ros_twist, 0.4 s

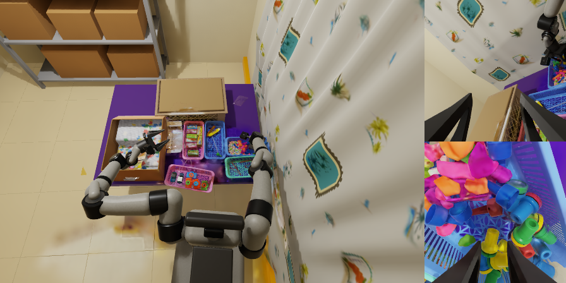R 561 -232 40, 12 -8 -99, 88 -45 15, 28. L 414 265 362, 55 -83 8, -54 -42 -73, 52. Camera -118 8 1329, 48 2 -88, 9 -100 2

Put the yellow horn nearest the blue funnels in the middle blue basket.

right_twist: {linear: {x: 0.006, y: -0.003, z: -0.040}, angular: {x: 0.00, y: 0.00, z: 0.00}}
right_gripper: {position: 0.029}
left_twist: {linear: {x: 0.000, y: 0.000, z: 0.000}, angular: {x: 0.00, y: 0.00, z: 0.00}}
left_gripper: {position: 0.052}
